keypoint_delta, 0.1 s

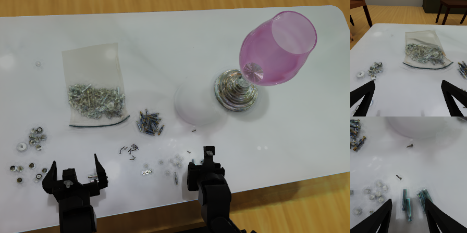R 232 875 132, -3 81 59, 100 -2 7, 49. L -121 796 119, -19 36 91, 98 -2 21, 99. Camera 920, 17 94 31, 98 -18 0

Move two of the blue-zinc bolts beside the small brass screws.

R498508499515503496478505494 L500500500496500499504500501
